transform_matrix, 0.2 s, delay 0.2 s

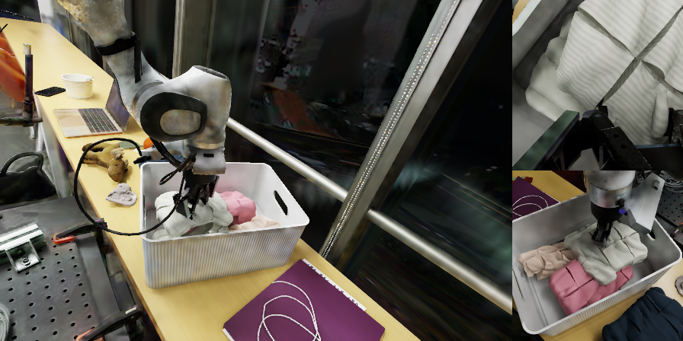R 537 22 109, 0 -2 -100, 88 47 -1, 46. Camera 292 -411 548, 60 63 -49, 78 -58 21
matrix: -0.469 0.883 -0.002 0.537 0.883 0.468 -0.018 0.022 -0.015 -0.011 -1.000 0.109; gripper: 0.046

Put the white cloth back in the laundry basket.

matrix: -0.490 0.871 0.000 0.533 0.871 0.490 -0.002 0.023 -0.001 -0.001 -1.000 0.106; gripper: 0.007
